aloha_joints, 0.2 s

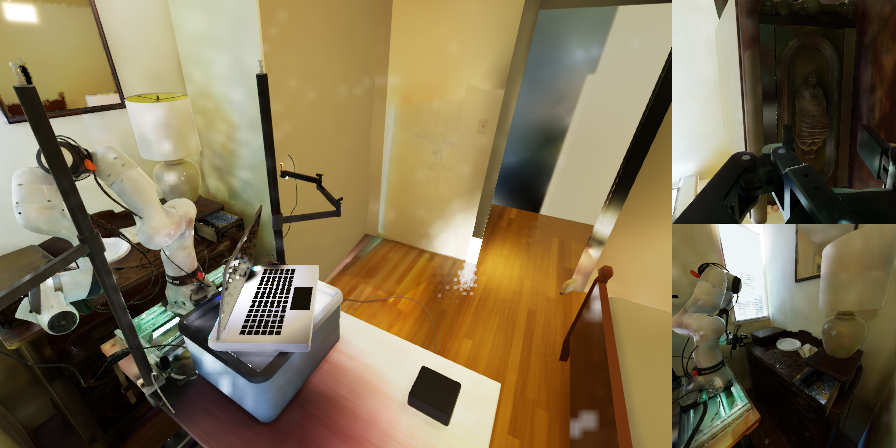R joints 30 34 38 -145 -112 92 75, 348 342 60, 95 -6 -31, -31 1 -95, 48. Camera -1014 479 856, 49 -73 -47, -83 -55 0
[0.521, 0.601, 0.665, -2.525, -1.957, 1.600, 1.315, 0.57]

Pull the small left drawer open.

[0.553, 0.645, 0.638, -2.504, -1.994, 1.547, 1.338, 0.57]
